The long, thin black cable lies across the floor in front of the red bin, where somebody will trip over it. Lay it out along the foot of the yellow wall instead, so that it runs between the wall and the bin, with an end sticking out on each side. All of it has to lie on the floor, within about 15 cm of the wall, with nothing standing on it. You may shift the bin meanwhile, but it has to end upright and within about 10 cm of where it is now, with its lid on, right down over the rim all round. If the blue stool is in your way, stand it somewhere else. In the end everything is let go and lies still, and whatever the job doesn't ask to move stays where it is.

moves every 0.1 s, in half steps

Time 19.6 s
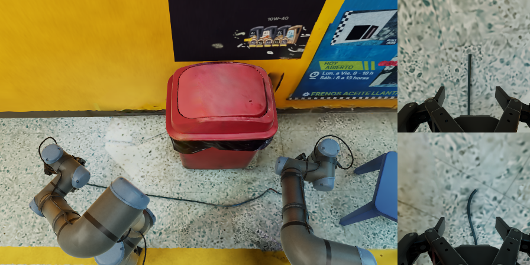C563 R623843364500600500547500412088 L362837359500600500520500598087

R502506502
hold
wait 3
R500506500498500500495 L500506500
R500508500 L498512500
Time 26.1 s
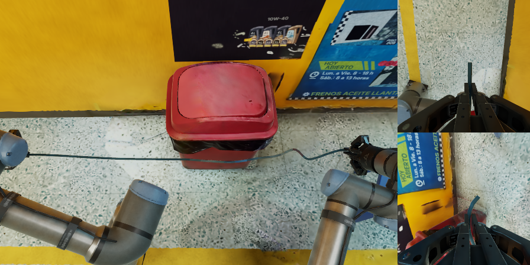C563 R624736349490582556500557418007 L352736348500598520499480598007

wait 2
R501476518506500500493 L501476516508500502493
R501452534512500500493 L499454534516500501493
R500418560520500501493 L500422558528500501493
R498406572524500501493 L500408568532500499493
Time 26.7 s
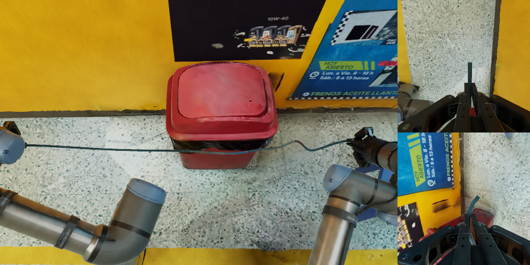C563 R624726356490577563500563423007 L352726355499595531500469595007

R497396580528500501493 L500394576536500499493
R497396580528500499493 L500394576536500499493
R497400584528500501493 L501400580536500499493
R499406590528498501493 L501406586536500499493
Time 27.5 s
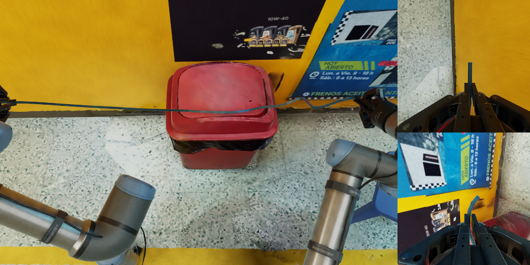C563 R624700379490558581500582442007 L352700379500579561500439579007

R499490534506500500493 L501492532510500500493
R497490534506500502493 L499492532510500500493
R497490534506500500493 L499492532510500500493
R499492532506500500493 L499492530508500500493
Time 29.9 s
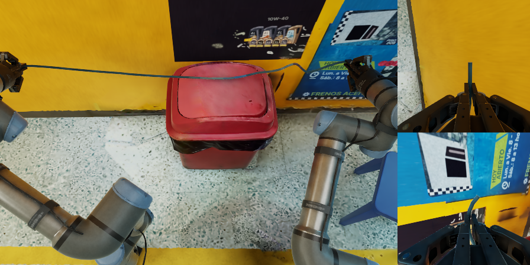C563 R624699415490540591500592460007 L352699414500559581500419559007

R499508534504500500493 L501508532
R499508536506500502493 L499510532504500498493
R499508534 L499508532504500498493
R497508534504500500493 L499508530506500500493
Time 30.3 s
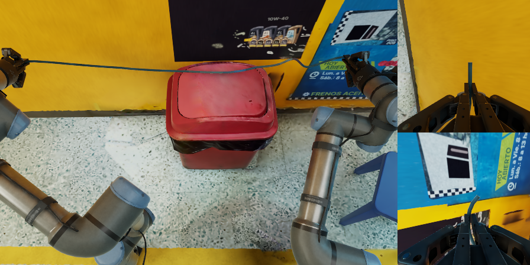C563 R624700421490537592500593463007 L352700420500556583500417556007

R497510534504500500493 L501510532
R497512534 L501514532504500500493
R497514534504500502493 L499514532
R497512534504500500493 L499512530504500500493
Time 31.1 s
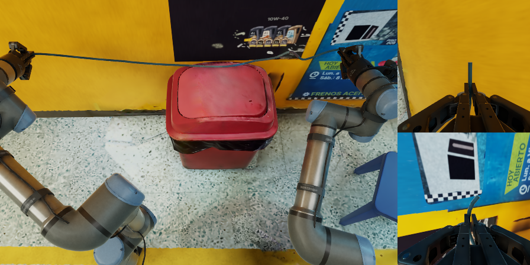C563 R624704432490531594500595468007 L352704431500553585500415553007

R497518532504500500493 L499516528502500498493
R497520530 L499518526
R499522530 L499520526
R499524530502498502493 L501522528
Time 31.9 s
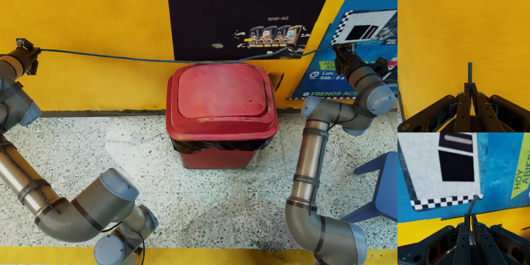C563 R624710442490527596500596472007 L352710441500552586500414552007

R497526524 L501522522
R499532520 L503526518
R501534518 L502532514
R499532518 L500534514498500500493
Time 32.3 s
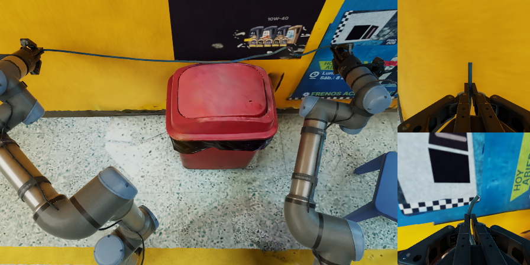C563 R624714445490527596500596472007 L352715445500552586500414552007

R499536520 L500534514
R499534520 L503532516496500500493
R499532518 L503532516
R499530516 L502530514
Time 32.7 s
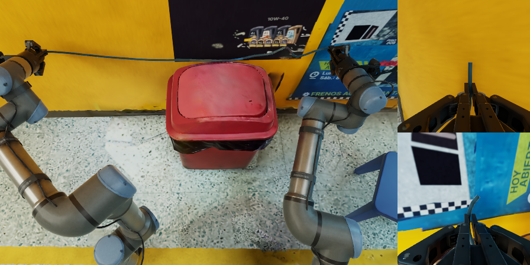C563 R625719448489527596500596472007 L352720448500553585500415553007

R498534512 L502532508496500500493
R500538508 L502536504
R500538504496500500493 L502538502494500500493
R500528502 L502536502
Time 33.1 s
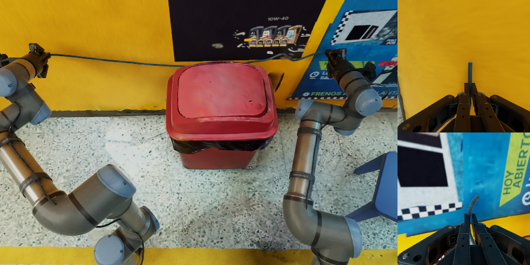C563 R625726449489529595500596471007 L353726448500555584500416555007

R500530502496500500493 L502536502494500500493
R500532502 L502538502
R500532500496500500493 L502538500494500498493
R502528500 L502536500
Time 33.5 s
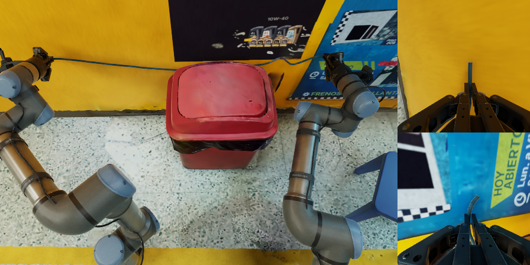C563 R625732450489531595500595469007 L353732449500557582500418557007

R502528500496500500493 L502534500494500498493
R502528498496500500493 L502536500
R500530498494500500493 L502538498494500500493
R502530498494500498493 L502538496
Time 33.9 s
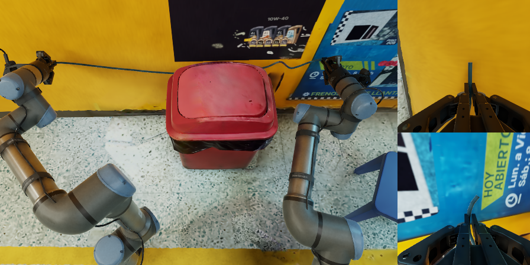C563 R625738450489534594500594466007 L354738449500559580500420559007

R502532498494500498493 L502536498494500500493
R500532498494500500493 L502536498
R500532496494500500493 L502536498494500500493
R502528498494500500493 L502536496494500500493
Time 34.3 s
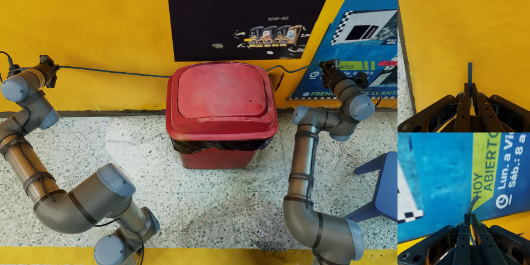C563 R626744449490537592500593463007 L354743448500562579500421562007

R502530496494500500493 L502536496494500500493
R502530498494500500493 L502538496494500500493
R502536496492500500493 L502538496494500500493
R502530498492500500493 L502536498494500500493
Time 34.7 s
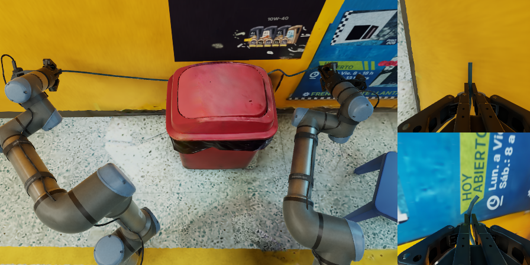C563 R626750449490541591500591459007 L354749448499565576500424565007

R500534496492500500493 L502536496494500498493
R500532496494500500493 L502536496494500500493
R500534496492500500493 L502538496494502500493
R500528498494500500493 L502536498
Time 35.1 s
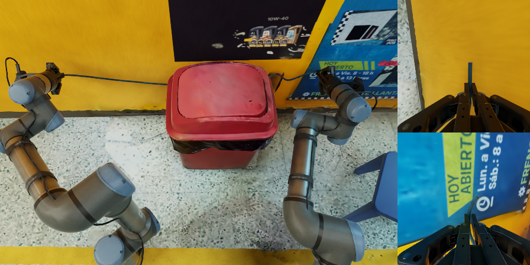C563 R626756448489545589500589455007 L354755447500567574500426567007

R502530498492500500493 L500536496494500498493
R500534496492500500493 L500536496494500498493
R500534496492500500493 L502538494494500500493
R502536496492500500493 L502538496494500500493
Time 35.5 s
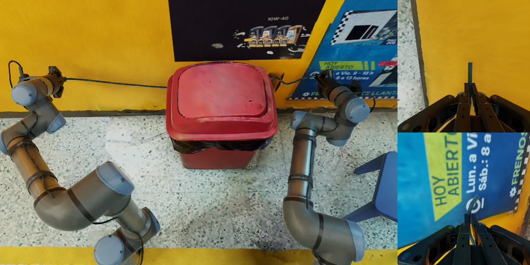C563 R626762447489549586500587450007 L355761447500569572500428569007

R500532498492500500493 L502536496
R500534496492500500493 L502536496494500498493
R500538496492500500493 L502536494494500500493
R500536498492500500493 L502536496494500500493
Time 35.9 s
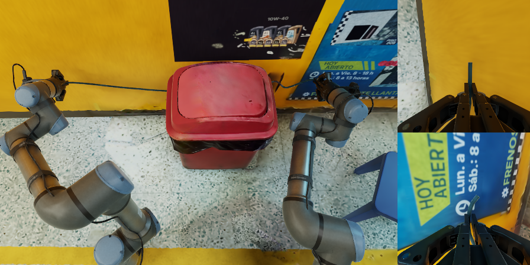C563 R627767447489553584500585447007 L355767446500571570500430571007

R500532498492500498493 L502536496494500500493
R500536498490500500493 L502536496494500500493
R498540496490500500493 L502536494494500500493
R498538498490500500493 L502538494494500498493
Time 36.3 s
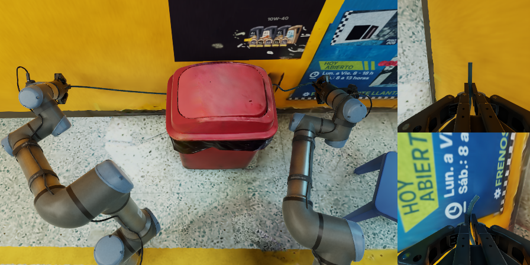C563 R627773446490558581500581442007 L355773445499574567500433574007

R500538498492500500493 L502536496494502498493
R498536498492500500493 L502538496494502500493
R498538498490500500493 L502538494494500500493
R500540496490500500493 L502536494494500500493
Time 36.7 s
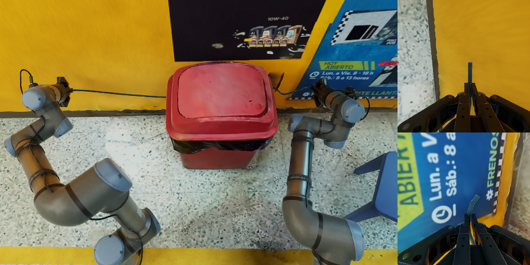C563 R627779445490562578500578438007 L355779445500576565500435576007

R498538498490500500493 L502534494494500500493
R498538498492500500493 L502536496494500500493
R498540498490500500493 L502538494494500500493
R498538498490498500493 L502538496494500498493
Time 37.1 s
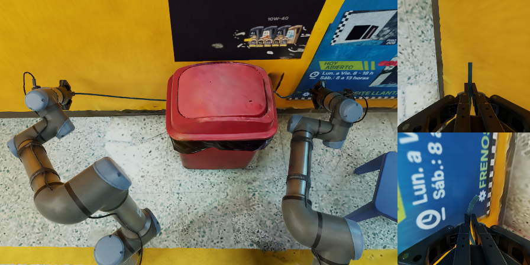C563 R627785444490566575500575434007 L355785444500578562500438578007

R498540496490498500493 L502536494494500498493
R500538496492500500493 L502536494494500500493
R500538496492500500493 L502536494494500500493
R500538496490500500493 L502536496
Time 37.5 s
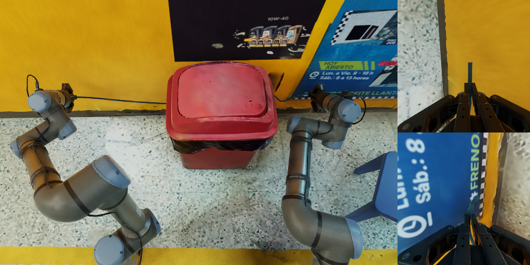C563 R628791444490570571500571430007 L355791443500580560500440580007

R498538498490500500493 L502536496494500498493
R498536498490500500493 L502536494494500500493
R498538498490500500493 L502536494492500500493
R498538498490500500493 L502534494
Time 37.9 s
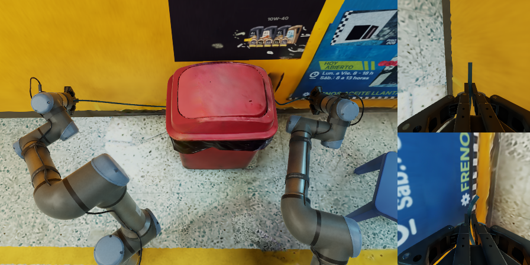C563 R628797443490574567500567426007 L356797442499582557500443582007

R498538498492500500493 L502536494494500500493
R498536498492500500493 L502536494494500500493
R498536496490500500493 L502536494492500500493
R498538496490500500493 L502536494494502498493
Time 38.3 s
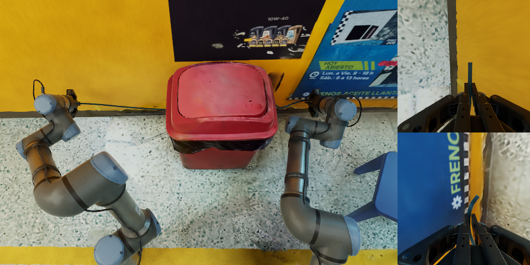C563 R628803442490577563500563422007 L356803442499584554500446584007

R498536498490498500493 L502536494494502498493
R498538498492498500493 L502538494
R498538496490500500493 L502538494494500500493
R498538496492500500493 L502536494494500500493
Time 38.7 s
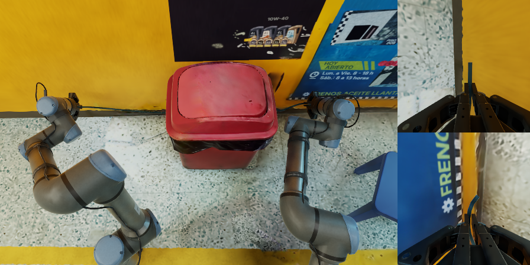C563 R628809441490580558500559419007 L356809441500586551500449586007

R498540496490500500493 L502536494492500500493
R498538498490500500493 L502536494494500500493
R498536496490500500493 L504538494494500500493
R498536498492500500493 L502534494494500500493
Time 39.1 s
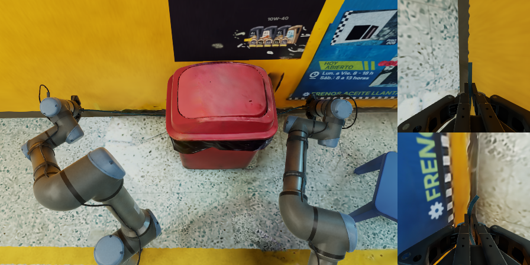C563 R628815440490584554500554416007 L356815440499588548500452588007

R498536496492500500493 L502534494
R498538498490500500493 L502534494494500498493
R498536496490500500493 L502536494
R498538498492498500493 L502536494494500498493
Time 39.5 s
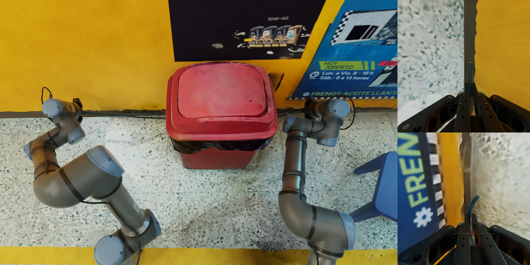C563 R628821440490586549500550413007 L356821439500589545500455589007

R498538496492500498493 L502536494494500500493
R498538498490500500493 L502536494492500500493
R498536496490500500493 L502536494494500500493
R498536498492500500493 L502534494494500500493
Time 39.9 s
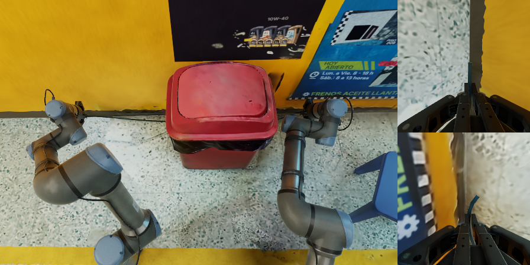C563 R628827439490589545500545411007 L356827439500591542500458591007

R498536496492500500493 L502534496
R498538498492500500493 L502536496494500500493
R498538498492500500493 L502536496
R498538498492500500493 L502536494494500498493
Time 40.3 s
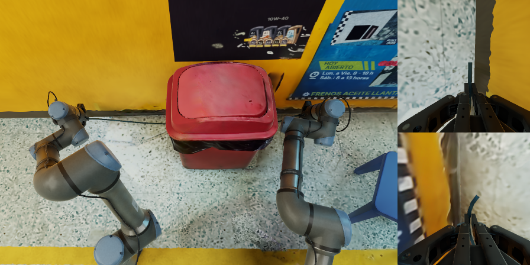C563 R629833438490591541500541409007 L357833438500592539500461592007

R498538496492500500493 L502534496
R498538498492498500493 L502536494494500500493
R498538498492498500493 L502534496
R498536498492500500493 L502534494494500500493
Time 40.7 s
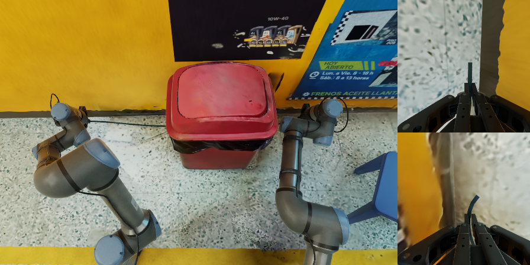C563 R629839438490593536500536407007 L357839438499593537500463593007

R496524498 L502524496
R496522500 L500520498
R496522500496500500493 L500520500
R498528500 L500524498498500500493
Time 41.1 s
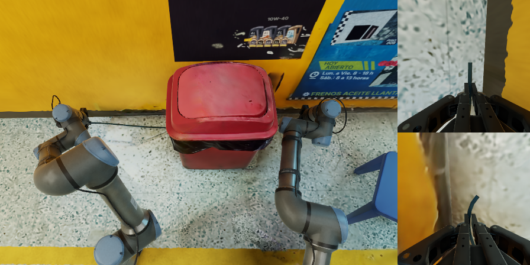C563 R629842438490593534500534406007 L357842438500593536500464593007

R498526500 L502524496
R496524500496500500493 L502522498
R496524500 L502520498498500498493
R496522500 L502520498
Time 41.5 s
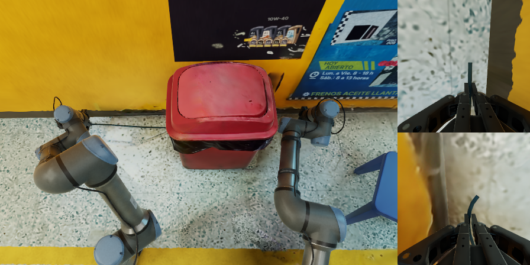C563 R629846438490594532500533405007 L357846438500594535500465594007

R496518500 L502516498
R496516500498500500493 L500514500498500500493
R496518500 L500512498
R496516500 L502512498
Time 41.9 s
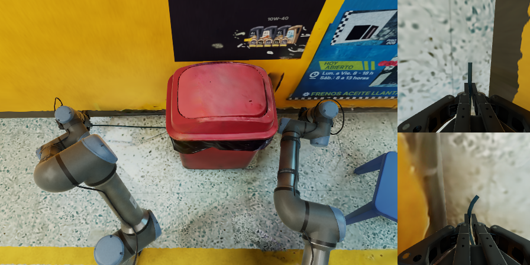C563 R629848438490594532500532405007 L357848437500594534500466594007

R496514500498498500493 L502512498
R496512500 L502512498
R496512500 L502512498
R496512500 L502510498
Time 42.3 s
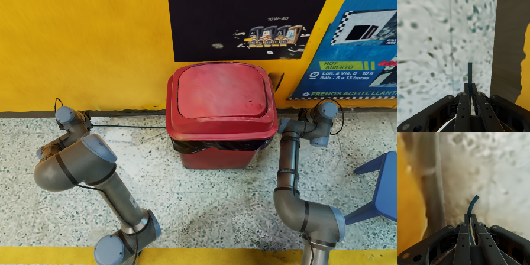C563 R629849438490594531500531405007 L356849438500594534500466594007

R496514500498500500493 L502510496498500500493
R496514500 L502508496
R496512500 L502508496
R496510500 L502510498
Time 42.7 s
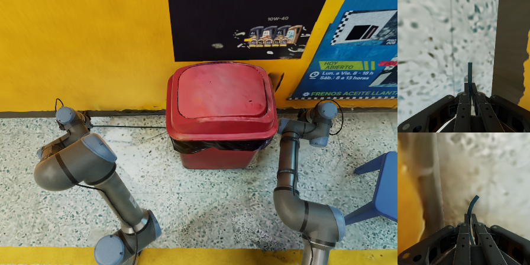C563 R629851437490595531500531405007 L356851437499594533500466594007

R496510500498500502493 L502510498
R496512500 L502510498
R496512500 L504508498
R498510500 L504508498498500498493
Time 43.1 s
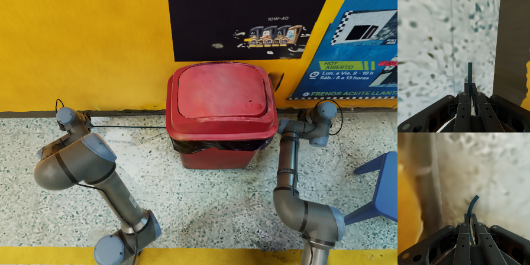C563 R629852438490595530500530405007 L357852437499594533500467594007

R498510500 L502508498
R498510500498500500493 L502508498
R498508500 L500506498
R498506500
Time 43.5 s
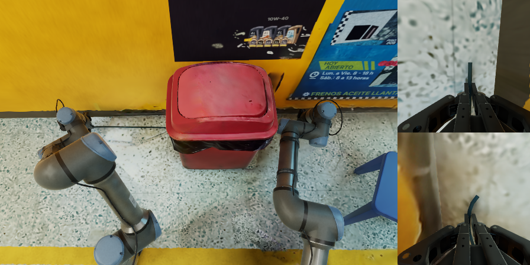C563 R629852438490595530500530405007 L357852437500594533499467594007

R496504500
R496504500
R496504500
hold
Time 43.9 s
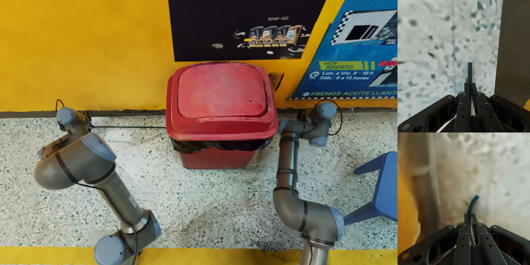C563 R629853438490595529500530404007 L357853437500594533499467594007

hold
hold
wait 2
R500500500500500500514 L502498500500500500514
R500498500500500500514 L500498500500500500514
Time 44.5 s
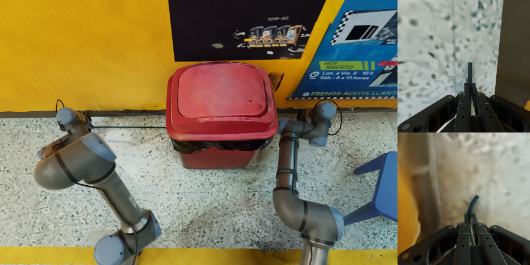C563 R628853438490595529500529404012 L357853437500595533499467595012

R500498500500500500518 L500496500500500500518
R502496500500500500507 L500496500500500500506
R502494500500500500507 L500492502500500502507
R502492500 L500490502
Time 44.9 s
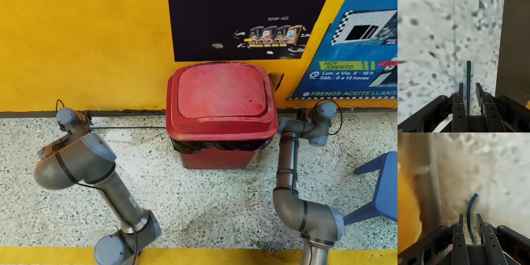C563 R628852438490595529500529404026 L357853437500595532499468595026

R502474490500500500510 L500468494500500500510
R501452484500500500506 L499448484500500500506
R501418472500500500517 L497418474500500500517
R503400466500500500511 L499404466500500502511
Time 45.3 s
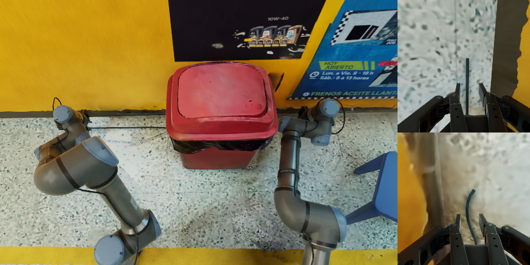C563 R628843434490595529500529404040 L357843434500595532499468595040

R503392460500500500521 L499394462500500500521
R503392462502500500511 L501394462500500500511
R503392462502500500521 L499396464502500500521
R503392460502500500511 L499394464502500502511
